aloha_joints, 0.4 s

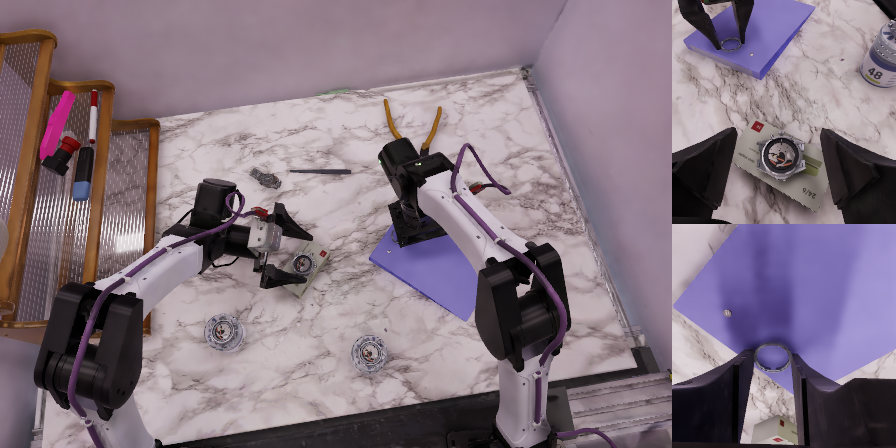R joints 18 125 101 -65 13 99, 406 -169 38, 7 -21 -98, -98 -17 -4, 33. L joints -18 117 70 -9 76 57, 351 33 82, -16 -96 -21, -99 17 -2, 77. Camera 74 -24 891, 39 -1 -92, -6 -100 -1
[-0.306, 2.048, 1.228, -0.162, 1.322, 0.990, 0.91, 0.323, 2.189, 1.761, -1.133, 0.227, 1.729, 0.39]

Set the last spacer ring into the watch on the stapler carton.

[-0.254, 1.817, 1.082, -0.237, 1.238, 0.920, 0.91, 0.397, 2.058, 1.682, -1.014, 0.243, 1.386, 0.32]
